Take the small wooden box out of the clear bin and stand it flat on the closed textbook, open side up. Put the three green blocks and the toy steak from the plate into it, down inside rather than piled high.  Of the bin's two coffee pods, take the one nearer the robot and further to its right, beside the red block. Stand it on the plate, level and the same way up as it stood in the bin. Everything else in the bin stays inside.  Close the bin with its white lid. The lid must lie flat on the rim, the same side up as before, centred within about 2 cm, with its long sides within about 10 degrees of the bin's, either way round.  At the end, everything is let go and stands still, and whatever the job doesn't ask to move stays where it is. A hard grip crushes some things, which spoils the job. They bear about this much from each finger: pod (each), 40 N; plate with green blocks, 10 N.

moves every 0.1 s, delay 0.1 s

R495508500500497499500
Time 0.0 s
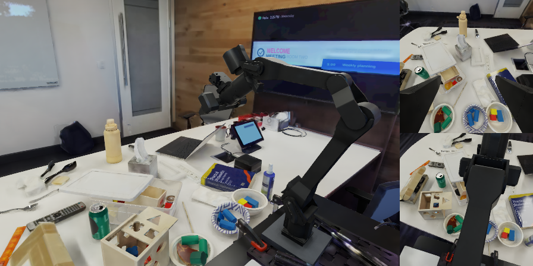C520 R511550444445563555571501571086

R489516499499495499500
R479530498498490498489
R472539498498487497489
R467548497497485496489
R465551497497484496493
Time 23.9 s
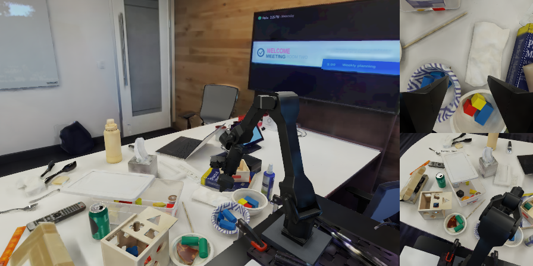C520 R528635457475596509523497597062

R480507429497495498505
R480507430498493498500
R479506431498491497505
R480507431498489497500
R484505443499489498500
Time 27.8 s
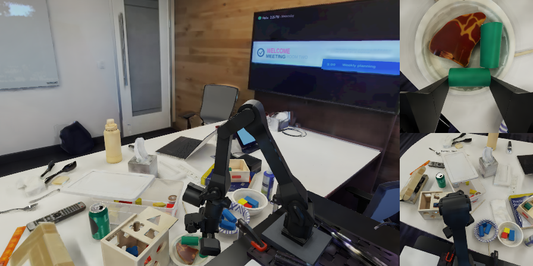C520 R510659404484599502497497600057

R505467499
R507461498
R511458516500510501500
R518458533499519500500
R523471556499530500500
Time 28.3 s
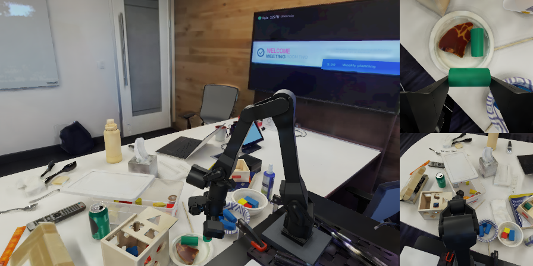C520 R514642408485599503505498600057

R525483568499536501500
R527489575500537501500
R527489574499535501500
R526489574499532501500
R526488574500530501500
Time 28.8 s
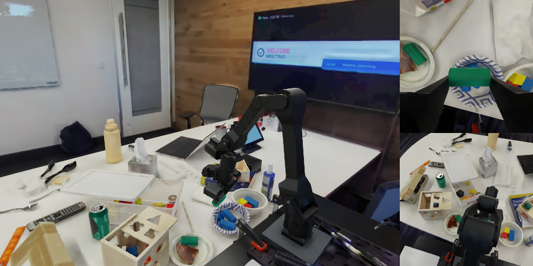C520 R526634441488599510560499580057

R527488573500527501500
R527488573500526501500
R527488573500524501500
R526488573500522501500
R526488573500520502500
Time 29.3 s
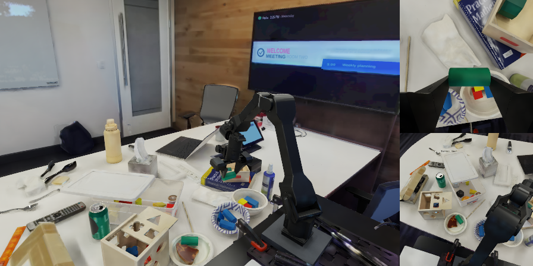C520 R539629478493599514589500545057

R527488572500519502500
R523493562500516501500
R519499553500513500500
R510517531498507500500
R505530515498503500500
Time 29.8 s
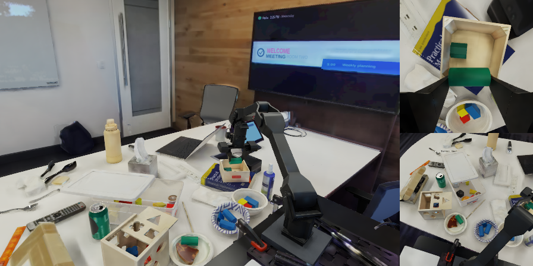C520 R550628509496599514598501518057

R501537505497501500500
R499536502
R499527501498500500500
R500520501
R500511502
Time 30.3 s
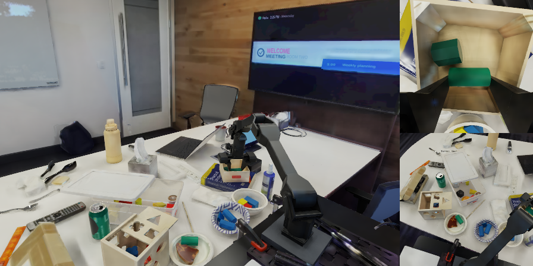C520 R551644510497599510599501517057

R500507501
R499502501500500500514
R499501500500500500513
R500500500500500500509
hold
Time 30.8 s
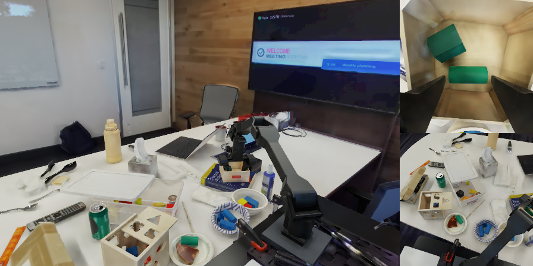C520 R551647510497599510599501517071

hold
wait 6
R500490500
R500480500502500500500
R498464496503499501500
R496456490504498501500
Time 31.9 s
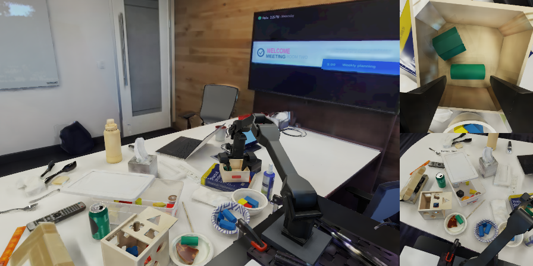C520 R551642510497599511599501517069

R487473467504491500496
R478495447505485499500
R472510436505481498493
R473510436505480498500
R474508436505478499493
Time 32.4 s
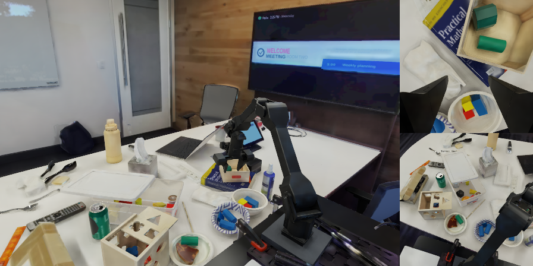C520 R541634489494598518593499537061

R473509435505478499500
R473509436505476499494
R472509435505475499500
R473508436505474499494
R473508435506472499500
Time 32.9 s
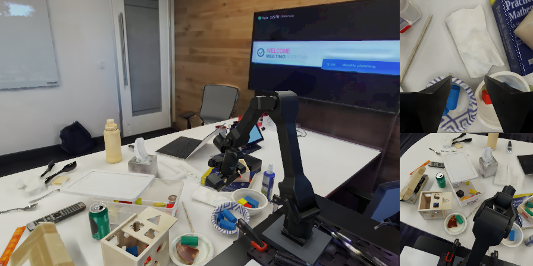C520 R529637457486597522570494571051

R473508435506470500493
R473508435506469500500
R474508437505468500494
R475507439505468501500
R480505450504473501500
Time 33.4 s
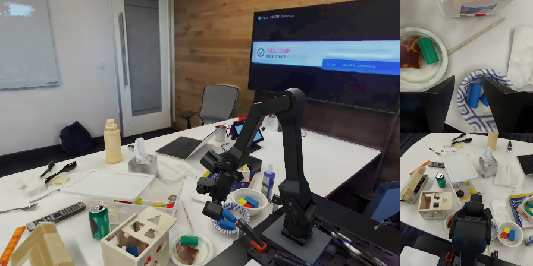C520 R516640425474594521524485596041

R484504460504479501500
R490503475503486501500
R493502482501490500500
R496501490501494500500
R497501493501496500500
